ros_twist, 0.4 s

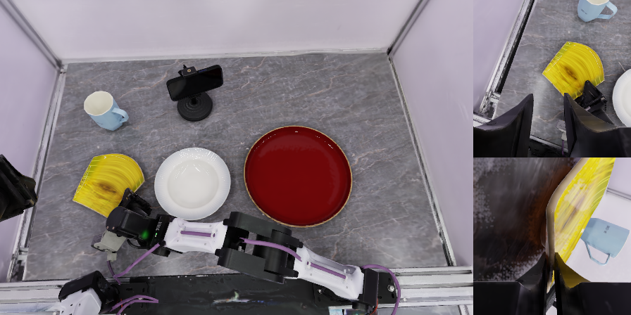R 263 278 21, 54 64 -54, 29 46 84, 6. L 202 381 305, 76 29 -59, 35 -94 -1, 33. Camera 11 -26 848, 39 0 -92, -3 -100 -1

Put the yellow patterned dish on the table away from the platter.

right_twist: {linear: {x: 0.001, y: 0.001, z: 0.000}, angular: {x: 0.01, y: 0.00, z: 0.01}}
right_gripper: {position: 0.000}
left_twist: {linear: {x: 0.000, y: 0.000, z: 0.000}, angular: {x: 0.00, y: 0.00, z: 0.00}}
left_gripper: {position: 0.032}
